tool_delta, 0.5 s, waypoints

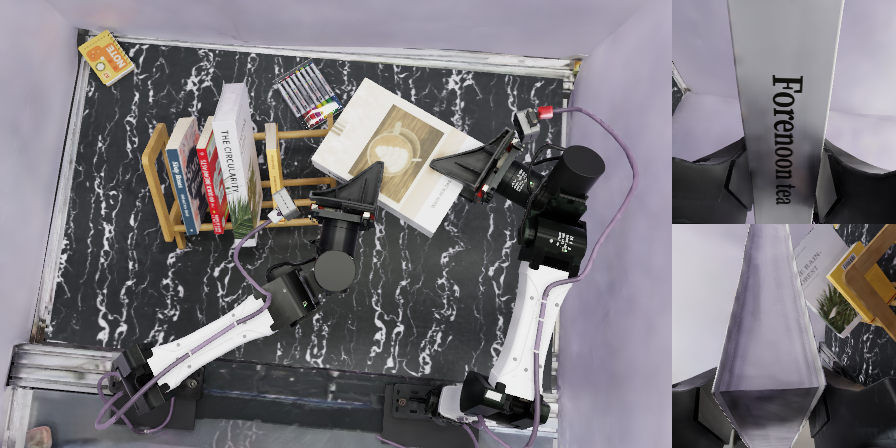R 159 837 197, -82 18 55, 19 98 -4, 49. L 56 846 190, 18 4 98, -9 -99 6, 42. Camera 1231, 0 99 13, 100 0 0

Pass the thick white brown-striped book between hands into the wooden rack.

R499498482500500502542 L497499501500500497470
